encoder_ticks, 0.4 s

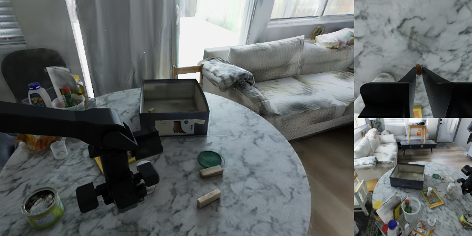R joints -31 121 98 -67 0 86, 349 -205 64, 0 0 -100, -89 45 0, 8. Camera 136 -510 565, 69 46 -56, 57 -82 2
1699,3427,3160,1289,2048,3027,8

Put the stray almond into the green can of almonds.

1742,3285,3133,1175,2048,3026,1
